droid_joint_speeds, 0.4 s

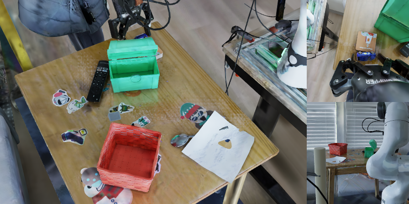R joints -22 24 -12 -91 22 97 42, 550 -249 14, -6 41 -91, 99 16 1, 87. Camera 968 502 783, -33 -53 -78, -85 53 1

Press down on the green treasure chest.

[-0.02, 0.01, 0.01, 0.02, 0.00, -0.02, 0.00, 0.46]
